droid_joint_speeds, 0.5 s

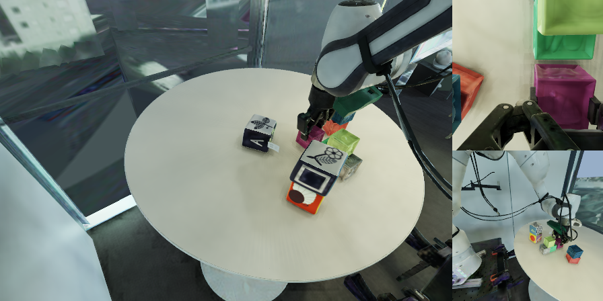R joints -1 30 -4 -113 4 143 -6, 620 -54 51, 1 0 -100, -1 100 0, 50. Camera 319 455 523, 58 -39 -71, -56 -83 0

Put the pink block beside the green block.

[0.00, 0.00, 0.00, 0.00, 0.01, 0.00, 0.00, 0.89]
